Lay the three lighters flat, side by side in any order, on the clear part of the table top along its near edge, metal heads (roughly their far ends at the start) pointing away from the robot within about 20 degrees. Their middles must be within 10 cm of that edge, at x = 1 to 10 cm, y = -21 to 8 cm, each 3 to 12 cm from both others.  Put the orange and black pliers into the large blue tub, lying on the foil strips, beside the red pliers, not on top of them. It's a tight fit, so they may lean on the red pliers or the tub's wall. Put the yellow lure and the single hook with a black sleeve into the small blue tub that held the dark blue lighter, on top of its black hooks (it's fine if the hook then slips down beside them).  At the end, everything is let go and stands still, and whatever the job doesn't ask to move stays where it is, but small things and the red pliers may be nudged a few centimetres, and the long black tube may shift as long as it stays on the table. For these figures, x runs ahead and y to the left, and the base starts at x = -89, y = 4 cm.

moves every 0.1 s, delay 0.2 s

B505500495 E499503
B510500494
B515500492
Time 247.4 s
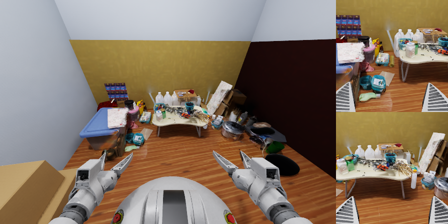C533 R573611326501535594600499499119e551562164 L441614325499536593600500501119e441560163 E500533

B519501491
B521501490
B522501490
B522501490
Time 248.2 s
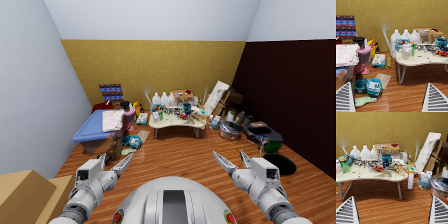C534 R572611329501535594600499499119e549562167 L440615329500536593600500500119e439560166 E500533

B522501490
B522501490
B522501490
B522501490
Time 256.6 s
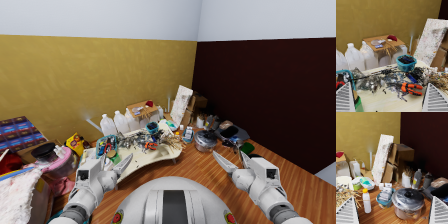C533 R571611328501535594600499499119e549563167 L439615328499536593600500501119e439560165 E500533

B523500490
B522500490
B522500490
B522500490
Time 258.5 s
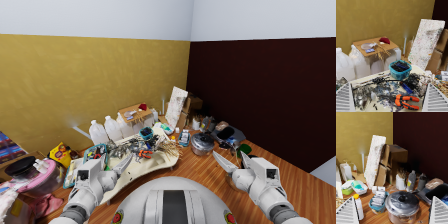C534 R574610327501535594600499499119e552561165 L441615327499538592600499501117e442562165 E500533

L505504529493501492493
L504509534490500490493
L504504532492500492500
L504502535492500491493e477547576
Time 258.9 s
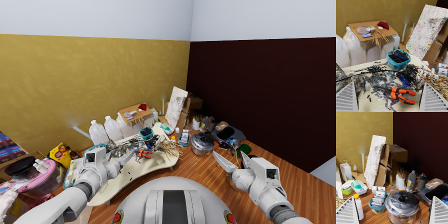C534 R574610327501535594600499499119e552561165 L442621335504551586599489502106e440583180 E500533

L503506537490500490493e431521578
L499508527491500494500e432507557
L496508525490500494500e436503558
L495511532487500492493e437502576
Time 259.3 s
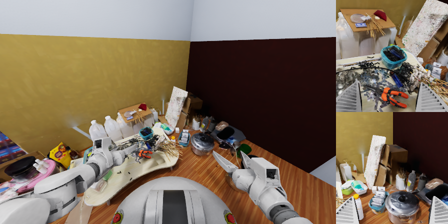C534 R574610327501535594600499499119e552561165 L445623344509557582598479504096e436599200 E500533

L495514539484500490493e423486584
L493512538484500491500e420472574
L491513541483497492493e405443572
L488516543483493495493e410423572
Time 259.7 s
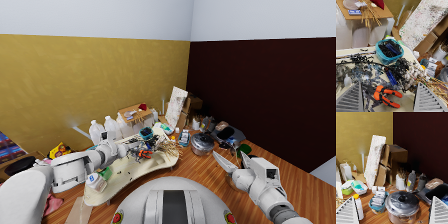C534 R574610327501535594600499499119e552561165 L449627353517565574595470505089e417598219 E500533

L484516536487492498500e436430559
L483513536490489503492e452418563
L491510537491488505492
L486502537495488507500
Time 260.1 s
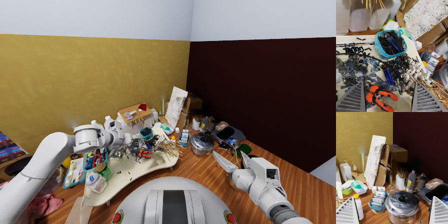C534 R574610327501535594600499499119e552561165 L451634365520577561592463516079e391577243 E500533

L483494545496486507493e499423578
L489492550496485506493e513422588
L490490552496485506500e522426586
L488491559494481507493e539422595
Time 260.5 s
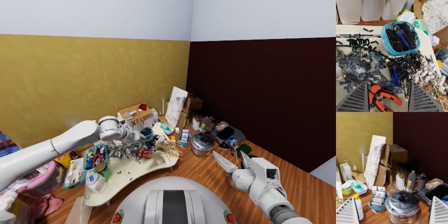C534 R574610327501535594600499499119e552561165 L452642371510584553591471529069e385555266 E500533

L486492566493478509492e556420600
L483490568493479510500e563425592
L480488573493478513493e578429588
L478478566498484512493e564439562
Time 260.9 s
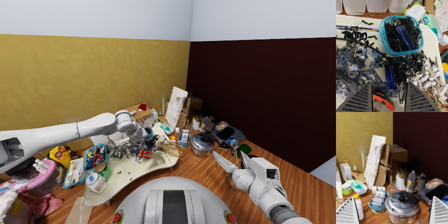C534 R574610327501535594600499499119e552561165 L458648377506589545588474540057e391544287 E500533

L489471564502488509500e560459544
L504483548500491505500
L509498523498495502500
L507505513496496502492
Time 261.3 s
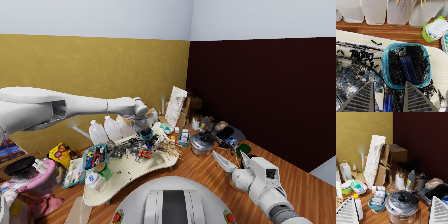C534 R574610327501535594600499499119e552561165 L453647397485592535579489561049e415525311 E500533

L505507512496495502492e535500513
L506504514497495502500
L505503511497496501500
L504503509498497501500
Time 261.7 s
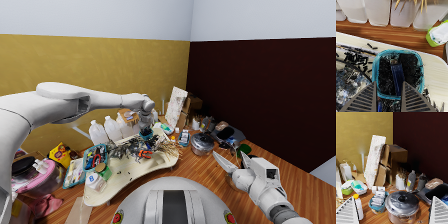C534 R574610327501535594600499499119e552561165 L455649403481594530574494567040e429525317 E500533

L503503507498498501500
L503504504498498501500
L502503504
L502503504498498501500
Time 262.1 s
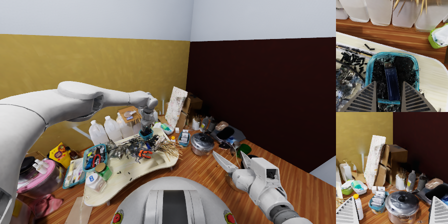C534 R574610327501535594600499499119e552561165 L456650407478594526572497570040e439526320 E500533

L501504503498498501500
L503502504499499500500
L502503500
L501502499
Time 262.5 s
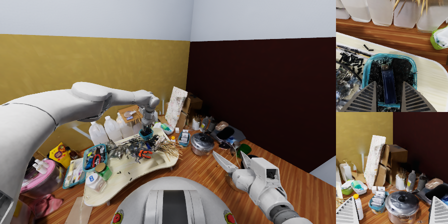C534 R574610327501535594600499499119e552561165 L457650409477594524570499571040e446527320 E500533

L501501498
hold
hold
hold
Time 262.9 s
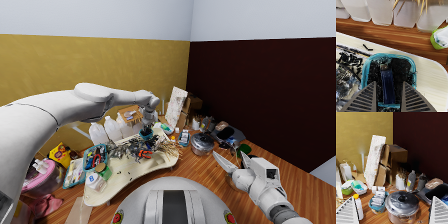C534 R574610327501535594600499499119e552561165 L457651409477594524570499571040e447528321 E500533

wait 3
L500502500
L500504499
L500506499
L500506500
L500507500
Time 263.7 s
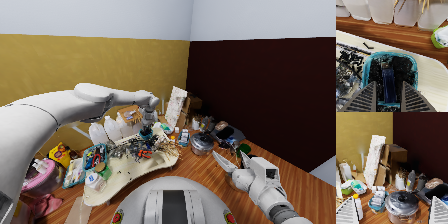C534 R574610327501535594600499499119e552561165 L457651409477595523570499572040e447528321 E500533

L500506501
L499506501
L499506501500499501500
L499504501
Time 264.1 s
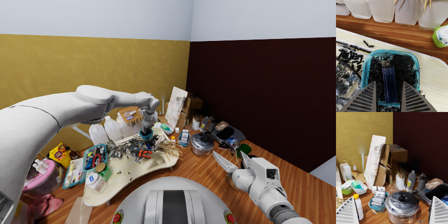C534 R574610327501535594600499499119e552561165 L457654408477595523570499572040e448530321 E500533

L501505500e499507500
L501506500e497507500
L498508499
L497505499
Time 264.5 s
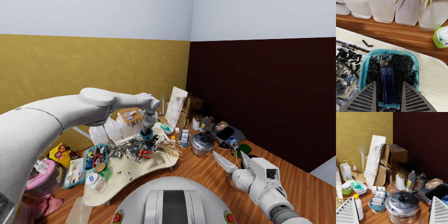C534 R574610327501535594600499499119e552561165 L458655409477595523569499573040e449532321 E500533

L500504500
L500504501
L500505502
L500505502
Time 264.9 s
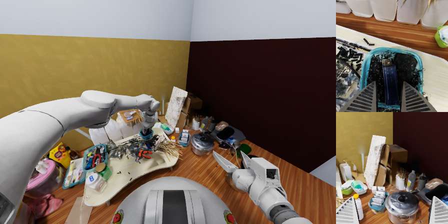C534 R574610327501535594600499499119e552561165 L457658408477595522568500573040e449534320 E500533

L500500500500500500500
L500500500
hold
hold
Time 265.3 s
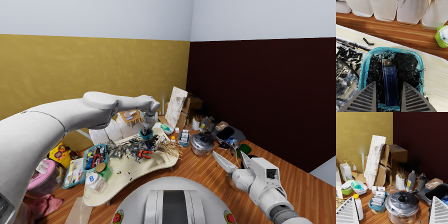C534 R574610327501535594600499499119e552561165 L457658408476595522568500573040e450534320 E500533

hold
L500502500
L500502500500500500475
L500501500500500500475
L500502500500501500487
L500502500500501500495
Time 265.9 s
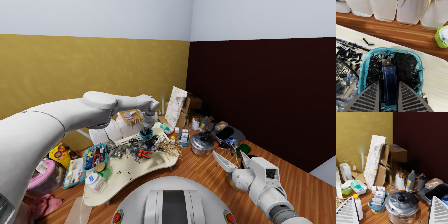C534 R574610327501535594600499499119e552561165 L457658408477595522568499574025e450534320 E500533

L500502500500501500495
L500501500500500500495
L500501500500500500505
hold
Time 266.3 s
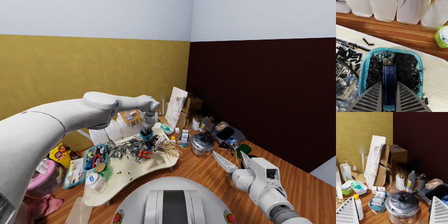C533 R574610327501535594600499499119e552561165 L457658408477595522568499573021e450534321 E500533

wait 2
L500494500
L500488499
L500476495500502500500
L501467491500504500500
L502476481500505500500
L503491472500504500500
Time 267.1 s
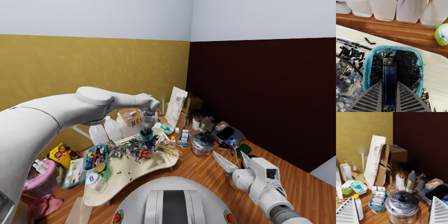C534 R574610327501535594600499499119e552561165 L457656406477595522570500572021e447531321 E500533

L504500466500504500500
L502499479
L502500479501503499500e478498494
L503502474501504499500e476499493
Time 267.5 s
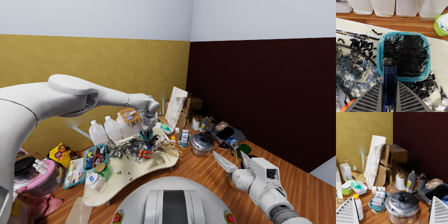C534 R574610327501535594600499499119e552561165 L459652394479595523575501566021e435521319 E500533

L504505465500504499500
L501503477
L503502479500503500500
L504503473500504500500
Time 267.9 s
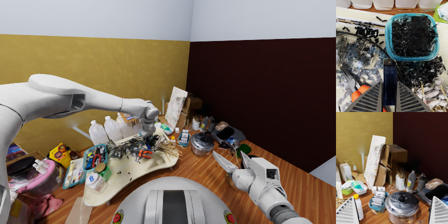C534 R574610327501535594600499499119e552561165 L461653383481595524579500561021e427521316 E500533

L506504466500504500500
L504501479
L504502480501503500500
L504504474501505500500
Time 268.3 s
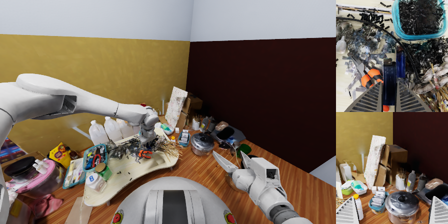C534 R574610327501535594600499499119e552561165 L463656371482595524582501557021e423520314 E500533

L506506466500505499500
L504502479
L503508482500502500500e504497501
L504515479501503500500e507500504
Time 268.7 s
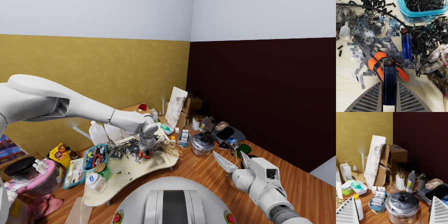C534 R574610327501535594600499499119e552561165 L465658361484595525586501552021e420521313 E500533

L506516475501504499500
L505511483501503499500
L503513489
L502515493e511507505
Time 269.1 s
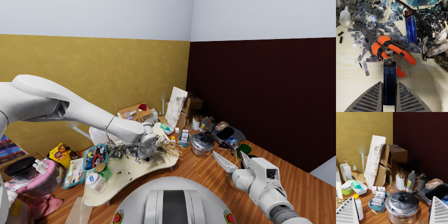C534 R574610327501535594600499499119e552561165 L466664351486595526588500548021e422522314 E500533

L501516493e512506506
L501511496
L500509498
L499508498
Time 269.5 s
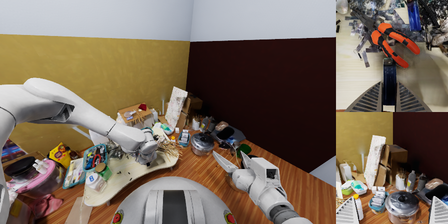C534 R574610327501535594600499499119e552561165 L467669347487595527588499547021e424525315 E500533

L499507499
L500505500
L500504500
L499504501
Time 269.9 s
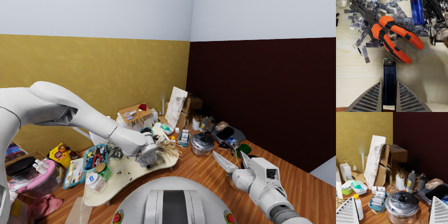C534 R574610327501535594600499499119e552561165 L467673345486596526588500547021e425527316 E500533

L499505501
L499503502
L499501502500500501514
L499499503501500501512
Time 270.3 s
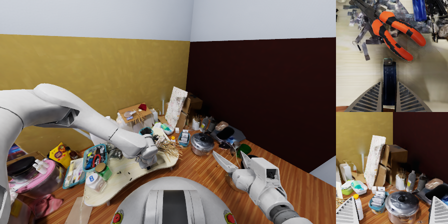C534 R574610327501535594600499499119e552561165 L467674344486596526588500547021e426529316 E500533

L499499502500500500508
L499499502
hold
L500499503
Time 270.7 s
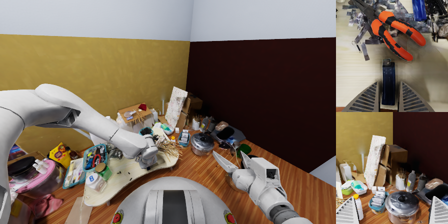C534 R574610327501535594600499499119e552561165 L468675345486596526588500547032e426529316 E500533

hold
hold
hold
hold
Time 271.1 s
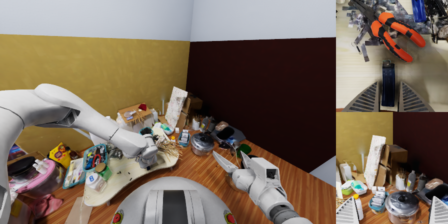C534 R574610327501535594600499499119e552561165 L467675345486595526588500547032e426528316 E500533

L496484500
L492467501498502499500
L481456503496503499500
L472452506496503498500
L468462507497502498492
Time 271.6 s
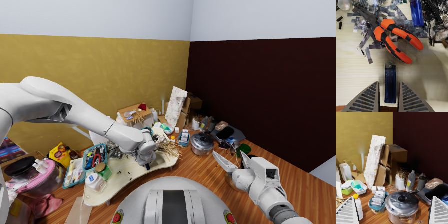C534 R574610327501535594600499499119e552561165 L466669345487596525589500546032e423524315 E500533

L467473507498502498492
L467479505498502499500
L466482508499502499495
L465485509499502499495
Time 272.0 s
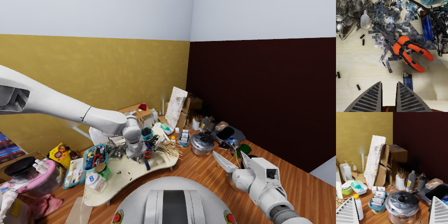C534 R574610327501535594600499499119e552561165 L454655345490598519591501542023e409510305 E500533

L464486508499502498500
L479491507
L479491506499501499494e495490489
L471491505498502500494e493490487
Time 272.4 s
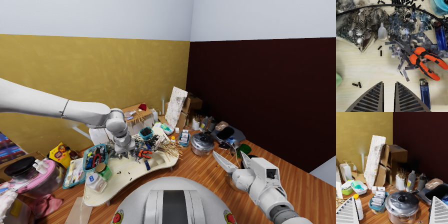C534 R574610327501535594600499499119e552561165 L440649347492598516592501539018e400505294 E500533

L464487507499502499500
L464488506499502499488
L463489506498502499488
L463489506498502499500
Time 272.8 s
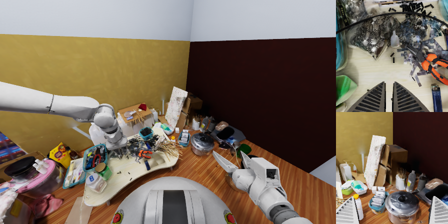C534 R574610327501535594600499499119e552561165 L428646348494599514593501537006e396503289 E500533

L462493504498502499500
L461495503498502499500
L461497502498502499500
L461501501498502499500
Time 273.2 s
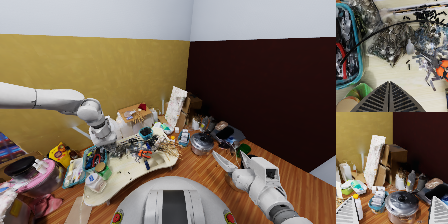C534 R574610327501535594600499499119e552561165 L414642350496599511594500534000e393502284 E500533

L461504499497502500500
L463506497497502500500e497511502
L475504498e497511501
L480509493497500500500
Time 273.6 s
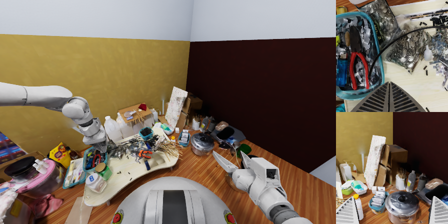C534 R574610327501535594600499499119e552561165 L400642351498600508595499531000e393503284 E500533

L481508495498501500500
L481506497
L485505498498501500500
L488504498
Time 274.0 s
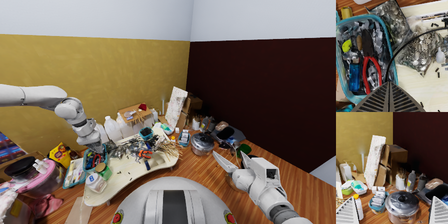C534 R574610327501535594600499499119e552561165 L393644350498600506595500530000e392505285 E500533

L489504498
L492504498
L493503498
L493503498499501500500
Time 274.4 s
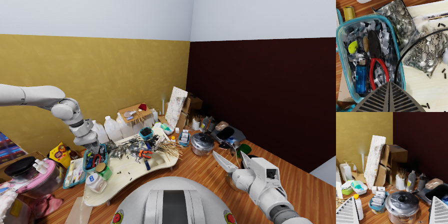C534 R574610327501535594600499499119e552561165 L388645350499600505595499530000e393506287 E500533

L492503499
L492503498
L495502498
L497501499
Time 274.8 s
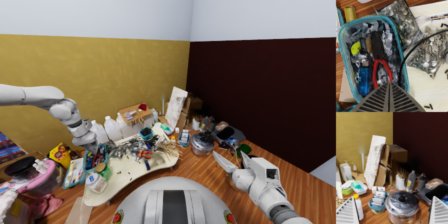C534 R574610327501535594600499499119e552561165 L386645350500600504596499530000e394507288 E500533

L498501499
L498502499
L498502499
L498501499
hold
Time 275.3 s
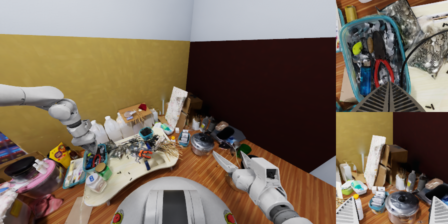C534 R574610327501535594600499499119e552561165 L385646350499600504596499530000e394507288 E500533

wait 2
L496512500500495500500
L492524500500489500500
L490531500500487500500
L490532499500488500500
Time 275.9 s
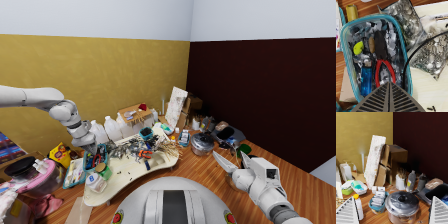C534 R574610327501535594600499499119e552561165 L384647350499600504595499531000e394508288 E500533

L495529499499493500500
L498526498
L502518503e504513508
L502511508e504510507
